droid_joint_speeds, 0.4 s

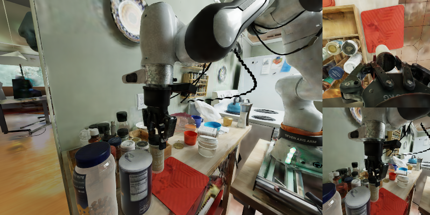R joints 46 22 18 -105 -9 126 -17, 295 563 160, 0 0 -100, -100 9 0, 51. Camera 51 766 333, 73 -65 -21, -66 -75 2

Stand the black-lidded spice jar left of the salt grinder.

[-0.16, -0.52, -0.02, -0.57, 0.22, 0.08, 0.12, 0.87]
